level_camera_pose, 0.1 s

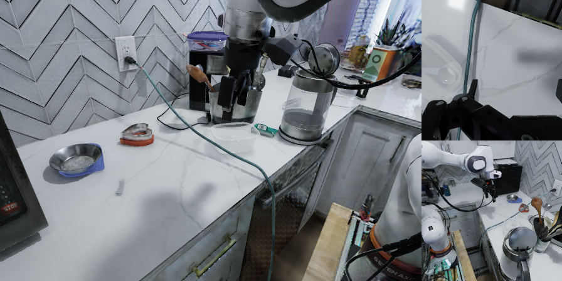R 67 239 523, -2 100 7, -45 5 -89, 88. Camera 454, 2 52 85, 100 -5 0
R517560381498600507455505411088

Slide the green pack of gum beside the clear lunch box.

R517560382497600508452505412048
